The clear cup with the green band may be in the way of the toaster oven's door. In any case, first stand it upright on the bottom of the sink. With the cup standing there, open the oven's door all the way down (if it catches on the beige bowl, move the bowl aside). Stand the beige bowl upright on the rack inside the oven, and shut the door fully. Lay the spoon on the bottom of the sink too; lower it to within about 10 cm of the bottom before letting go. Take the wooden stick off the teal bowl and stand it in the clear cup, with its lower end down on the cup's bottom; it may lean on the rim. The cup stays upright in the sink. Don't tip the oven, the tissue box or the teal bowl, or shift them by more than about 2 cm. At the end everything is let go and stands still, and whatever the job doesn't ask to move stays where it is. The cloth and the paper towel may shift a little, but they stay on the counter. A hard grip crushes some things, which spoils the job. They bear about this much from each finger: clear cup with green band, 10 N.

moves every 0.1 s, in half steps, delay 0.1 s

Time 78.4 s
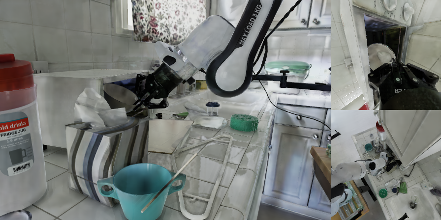C513 R475537416431569521566572479003e589423377

hold
hold
hold
hold
R499502502500500500540
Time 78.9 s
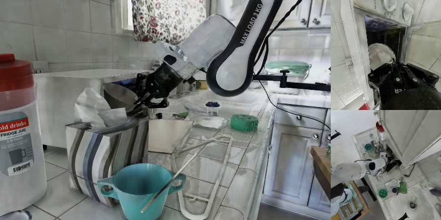C513 R475536416431569521566572479003e590423377

R499500502500500500540
R499500502500502500540
R500502500500502500540
R500502500500502500540
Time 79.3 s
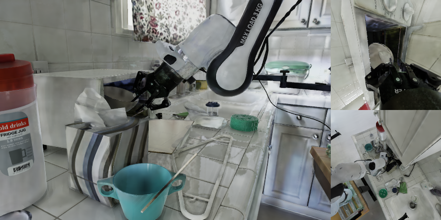C513 R475536416431569521566572479027e590423377

R500502503500502500534
R502502504500502500526
R503502507500502500518
R521484498500502500509
